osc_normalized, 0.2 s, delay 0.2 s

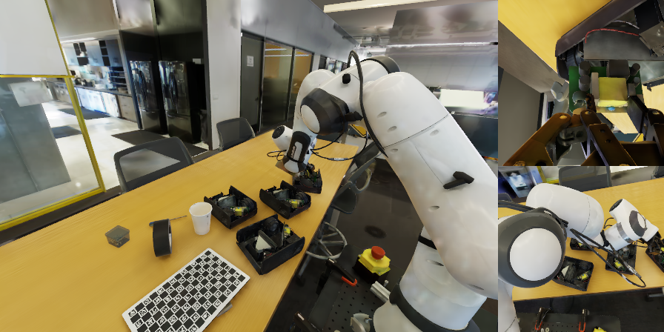R 514 -483 137, -18 -69 -71, 97 -25 0, 35. Camera 117 462 603, 59 -68 -42, -74 -67 4

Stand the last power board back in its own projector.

[0.007, 0.001, -0.037, 0.000, 0.000, 0.000, 0.99]
